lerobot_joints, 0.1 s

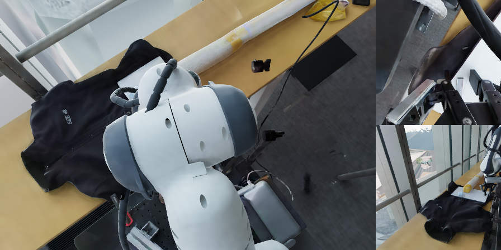R joints -10 35 -9 -135 29 169 11, 431 -201 33, -1 1 -100, 85 53 0, 34. Camera 142 6 1091, 25 -18 -95, -58 -81 0
{"j1.pos": -10.3, "j2.pos": 35.0, "j3.pos": -9.4, "j4.pos": -134.6, "j5.pos": 29.2, "j6.pos": 168.9, "j7.pos": 11.2, "grip.pos": 38}

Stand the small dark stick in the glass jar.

{"j1.pos": -10.7, "j2.pos": 36.1, "j3.pos": -8.8, "j4.pos": -134.2, "j5.pos": 29.4, "j6.pos": 170.3, "j7.pos": 11.1, "grip.pos": 38}
